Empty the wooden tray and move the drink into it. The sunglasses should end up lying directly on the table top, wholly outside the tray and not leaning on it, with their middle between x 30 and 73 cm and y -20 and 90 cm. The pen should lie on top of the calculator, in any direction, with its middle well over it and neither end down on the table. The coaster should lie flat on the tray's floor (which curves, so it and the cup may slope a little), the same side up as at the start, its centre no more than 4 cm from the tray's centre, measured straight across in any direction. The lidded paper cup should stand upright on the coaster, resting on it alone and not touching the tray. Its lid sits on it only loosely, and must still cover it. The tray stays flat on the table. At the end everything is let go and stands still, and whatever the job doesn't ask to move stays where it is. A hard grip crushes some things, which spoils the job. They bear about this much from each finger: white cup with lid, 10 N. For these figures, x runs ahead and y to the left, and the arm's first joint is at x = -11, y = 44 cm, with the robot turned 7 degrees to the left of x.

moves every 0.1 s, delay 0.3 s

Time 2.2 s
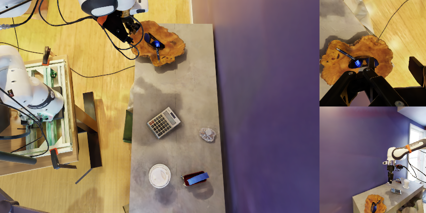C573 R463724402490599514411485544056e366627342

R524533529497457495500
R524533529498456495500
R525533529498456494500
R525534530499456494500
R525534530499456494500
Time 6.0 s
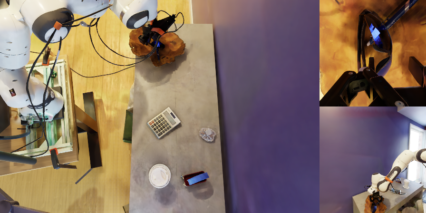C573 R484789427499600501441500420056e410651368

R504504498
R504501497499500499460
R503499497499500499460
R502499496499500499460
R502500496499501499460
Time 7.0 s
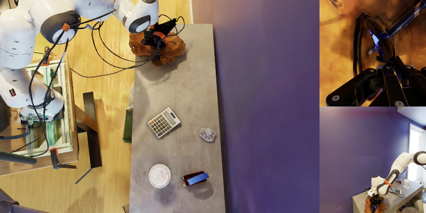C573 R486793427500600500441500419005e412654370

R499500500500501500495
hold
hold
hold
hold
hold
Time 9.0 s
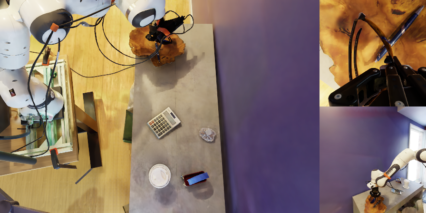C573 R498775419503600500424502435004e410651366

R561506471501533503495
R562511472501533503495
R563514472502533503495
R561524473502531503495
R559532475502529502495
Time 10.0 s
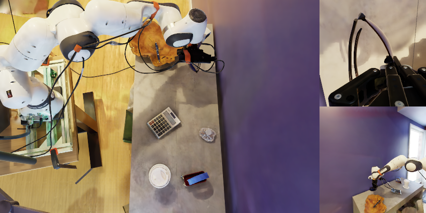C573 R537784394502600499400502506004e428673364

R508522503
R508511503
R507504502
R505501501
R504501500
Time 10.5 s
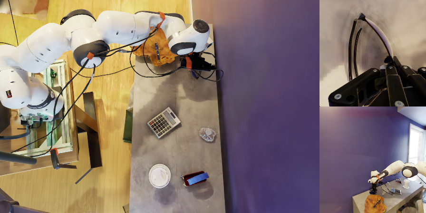C573 R540797394500600498401500510004e433684365

R503501500
R502502499
R501502500
hold
R498500502
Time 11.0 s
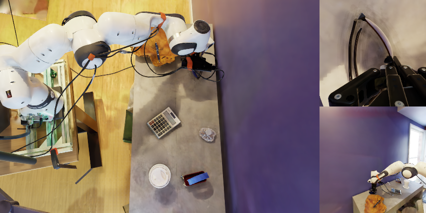C573 R541797394501600499401501512004e433686364

R498499502
R498499501
hold
hold
hold
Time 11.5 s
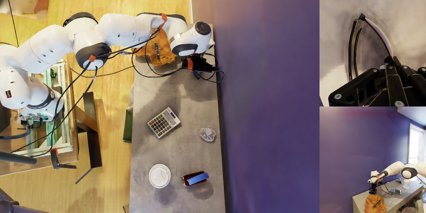C573 R541797394500600500401500512004e434687364

hold
hold
hold
hold
R499499500500500500523
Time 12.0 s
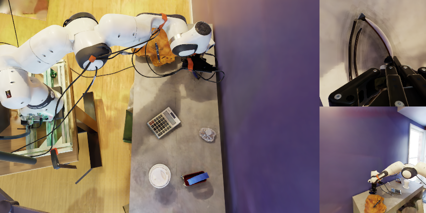C573 R541797394500600500401500511004e434687364

R499499500500500500523
R499499500500500500522
R499499500500500500512
R499492500
R499485500
R497467501
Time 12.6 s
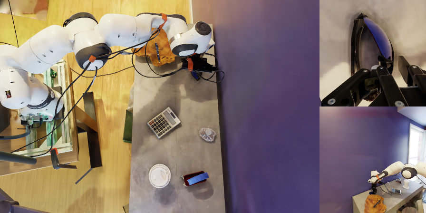C573 R541797394500600500401500511028e434686364

R494451502499499500500
R478447510498497501500
R462449517496495501500
R441457527493493501500
R426462533491491501500
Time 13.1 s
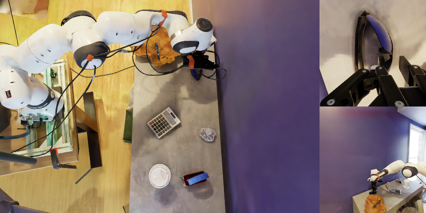C573 R542787395500600501401500511028e431681365

R418465535489491500500
R415465533489492499500
R417464530489492498500
R421464527490493497500
R431468521491494497500
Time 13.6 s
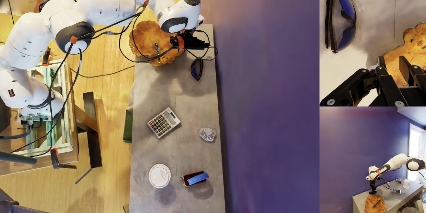C573 R520773411498600494400498498028e420663369

R440472516492495497500
R456479507494497497500
R470485501495498497500
R484491495496500497500
R493495493497501497500
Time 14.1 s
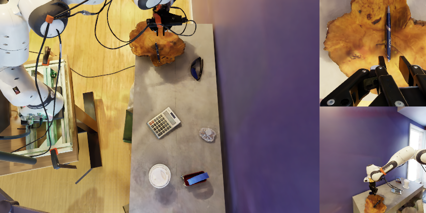C573 R495762424500599485401498488028e406650372

R498497493498502497500
R500497494498502497500
R501497495498502497500
R501497495498502497500
R501497496499502498500
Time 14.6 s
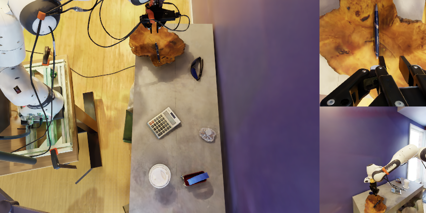C573 R491761424500599484401498486028e402646371

R500498498
hold
hold
hold
R501501501
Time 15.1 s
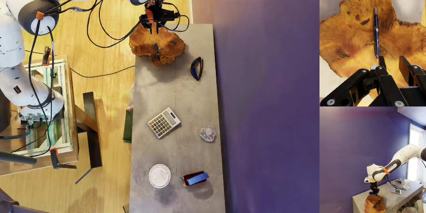C573 R491760423501598482401499488028e401646370

R501501501
hold
hold
R502506499
R503511497
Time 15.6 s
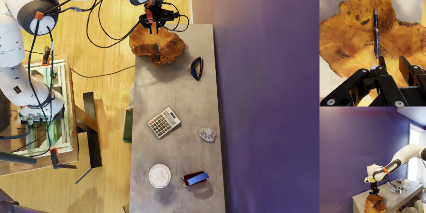C573 R491760423502598483401500488028e401646370

R505527493499499500500
R508541490499498500500
R511557487499497500500
R513568485499497500500
R512568486499497501500
R511564488499497501500
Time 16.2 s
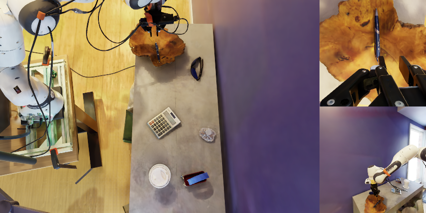C573 R491767421503598482401500487028e403648371

R510552492
R509542495
R508530497
R508522498
R509514499
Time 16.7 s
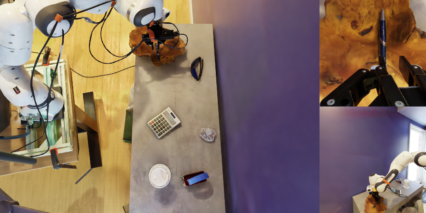C573 R493789416503598481401500486028e409655375

R509509500
R509506500500498500472
R509505500500498500472
R508506500500499501475
R507506500500499501486
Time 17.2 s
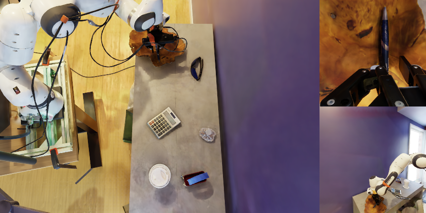C573 R493793416503598481401500486024e411658376

R505506500500499501490
R502505500500500501490
R499505500500500501490
R498505500
R498505500
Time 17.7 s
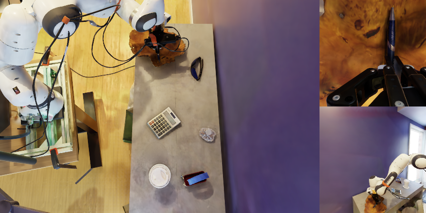C573 R495793416504598482401501484010e412658376

R498504500
R498504500
R498504500
R498504500
R498504500
R498504500
R498504500
R498504500
R498504500
R498504500
R498504500
R498504500
R498504500
R498504500
R498504500
R498498500
R498492500
R499477496
R499462492
R499457477502502502490
R497455462503504502490
R495463441505505502490
R491473426507507502490
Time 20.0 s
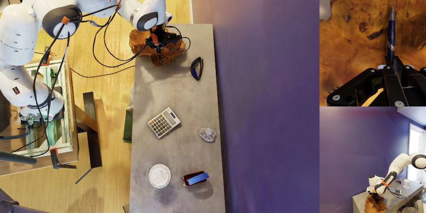C573 R497790415504598481401501484010e412657374

R488481417508507502490
R488485416509507501490
R488486417509507500490
R488486420509507499490
R489486422509507499490
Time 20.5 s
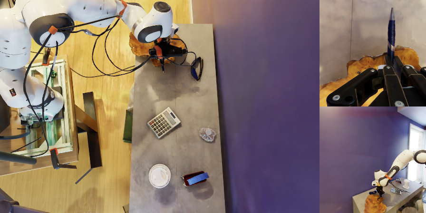C573 R501783388500599486400499491010e411650362

R490487423509507499490
R491487424509507499490
R493488424509507499490
R494488425509507498490
R495488426508507498490
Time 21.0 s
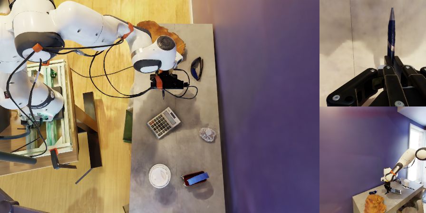C573 R503783351498600496400499501010e411646347

R496490435508506498490
R497491443507506498490
R498501462506504498490
R499512478504503498490
R500521495503502499490
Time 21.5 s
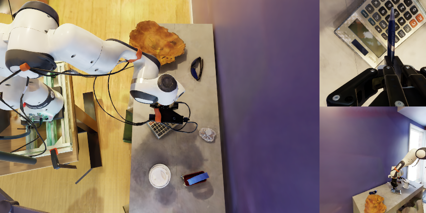C573 R503783324499600503400499508010e412646337

R502526504
R503522508
R504516508
R504506507502501498490
R503499506502501498490
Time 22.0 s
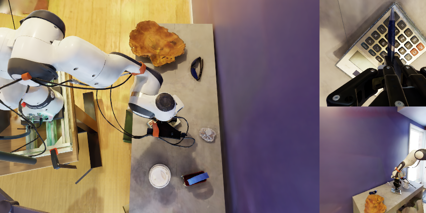C573 R502791317499600505401498510010e415649333

R503495506502501498490
R502494506502501498490
R501495506502501498490
R500495505
R499495503
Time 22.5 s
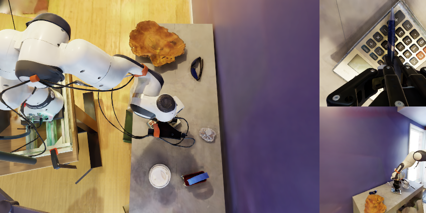C573 R503793317499600505401498511010e417651333

R498495501
R497496501
R497496501
R496497501
R496498501
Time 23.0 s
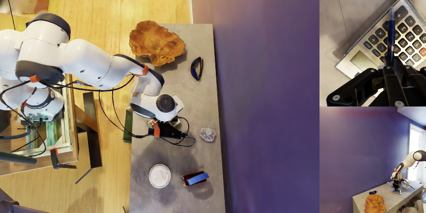C573 R504793318500600507401500511010e417651333

R497499500
R498500500
hold
hold
hold
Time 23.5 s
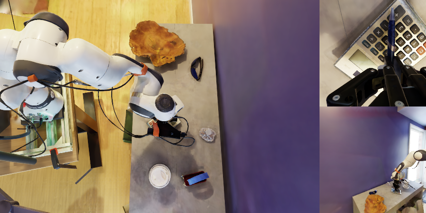C573 R503792318500600507401500511010e416650333

hold
R501500500500500500518
R501500500500500500518
R501500500500500500518
R501500500500500500509
R501493500
